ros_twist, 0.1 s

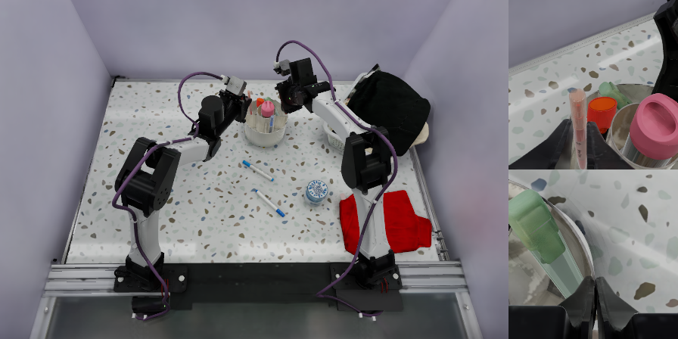R 550 -91 95, 60 31 -74, 46 -89 0, 3. L 519 34 170, 83 -55 -5, -55 -83 3, 9. Camera -149 42 945, 47 -3 -88, -1 -100 3

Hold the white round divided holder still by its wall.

right_twist: {linear: {x: -0.004, y: -0.001, z: 0.000}, angular: {x: 0.00, y: 0.00, z: 0.00}}
right_gripper: {position: 0.000}
left_twist: {linear: {x: -0.005, y: 0.009, z: -0.010}, angular: {x: 0.03, y: 0.03, z: 0.00}}
left_gripper: {position: 0.000}
